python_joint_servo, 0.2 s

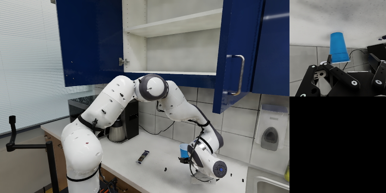R joints -19 43 -20 -112 94 110 -146, 593 -204 106, 64 60 -48, -65 76 8, 87. Camera -249 -474 696, 79 58 -21, 60 -80 0
arm.servo_j([-0.324, 0.751, -0.342, -1.956, 1.647, 1.912, -2.544])
arm.gripper.move(0.087)

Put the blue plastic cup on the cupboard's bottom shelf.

arm.servo_j([-0.396, 0.912, -0.293, -1.771, 1.678, 1.799, -2.644])
